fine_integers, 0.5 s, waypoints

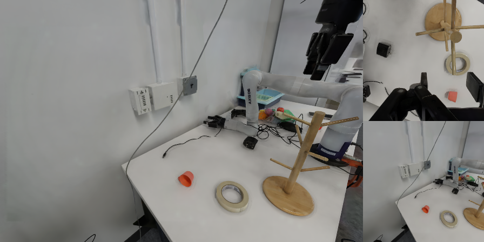R 536 -61 447, 8 -3 -100, -49 87 -7, 56. Camera 445 468 530, 70 -55 -46, -63 -77 -5
53558,-6065,44672,-7756,29699,-799,5630

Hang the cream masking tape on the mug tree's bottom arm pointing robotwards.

62030,6578,31288,-14313,29787,-3634,5584
